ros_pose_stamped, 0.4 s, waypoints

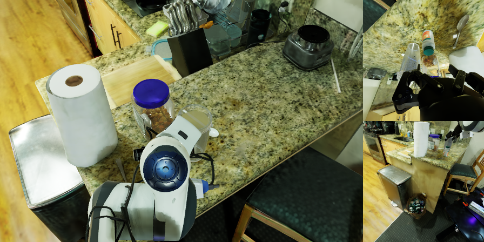R 613 28 161, 65 3 -76, -4 100 0, 88. Camera 155 9 824, 64 -4 -77, -7 -100 -1
pose: {position: {x: 0.6133, y: 0.0281, z: 0.1611}, orientation: {x: -0.021, y: 0.937, z: 0.008, w: 0.349}}
gripper: {position: 0.0882}

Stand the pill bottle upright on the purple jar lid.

pose: {position: {x: 0.5604, y: 0.0109, z: 0.1113}, orientation: {x: -0.009, y: 0.921, z: 0.005, w: 0.389}}
gripper: {position: 0.0878}
